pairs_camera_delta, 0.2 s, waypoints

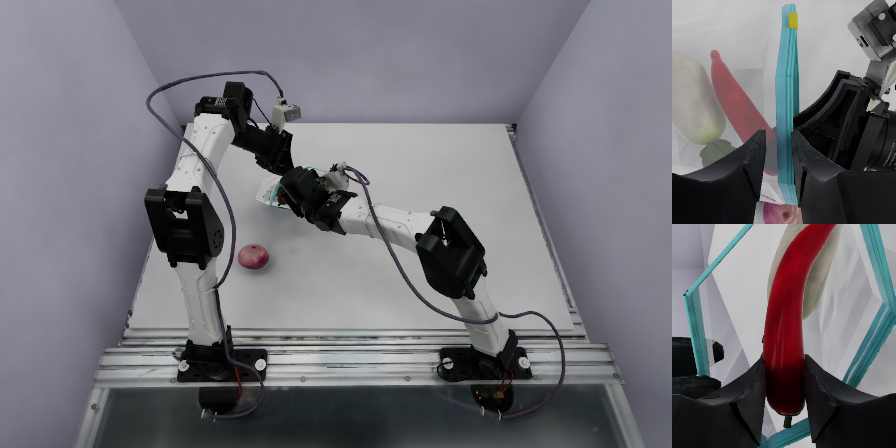R -123 -83 895, -28 -40 87, 48 73 49, 30. L -113 -131 853, 73 23 65, 53 42 -74, 22. Camera 856, 0 -50 -86

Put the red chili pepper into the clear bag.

R: position x=-1 y=+2 z=+1 rotation rx=+0.1 ry=-0.2 rz=+0.3 grip=+14 | L: position x=+0 y=+1 z=+0 rotation rx=-1.0 ry=+0.1 rz=+0.1 grip=-5
